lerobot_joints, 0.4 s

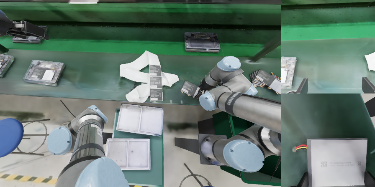R joints -61 -93 -142 -37 93 144, 348 -329 4, -7 3 -100, -90 43 7, 88. L joints -45 -53 -110 -87 70 43, 370 441 431, 48 0 -88, -2 -100 -1, 87. Camera 51 15 753, 33 6 -94, 7 -100 -4
{"right_j1.pos": -61.3, "right_j2.pos": -92.9, "right_j3.pos": -142.4, "right_j4.pos": -37.2, "right_j5.pos": 93.2, "right_j6.pos": 144.1, "right_grip.pos": 100, "left_j1.pos": -44.6, "left_j2.pos": -52.6, "left_j3.pos": -109.6, "left_j4.pos": -86.7, "left_j5.pos": 70.2, "left_j6.pos": 42.7, "left_grip.pos": 100}

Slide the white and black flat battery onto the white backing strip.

{"right_j1.pos": -57.6, "right_j2.pos": -90.4, "right_j3.pos": -145.4, "right_j4.pos": -36.1, "right_j5.pos": 93.6, "right_j6.pos": 155.2, "right_grip.pos": 100, "left_j1.pos": -44.6, "left_j2.pos": -52.6, "left_j3.pos": -109.6, "left_j4.pos": -86.7, "left_j5.pos": 70.2, "left_j6.pos": 42.7, "left_grip.pos": 100}
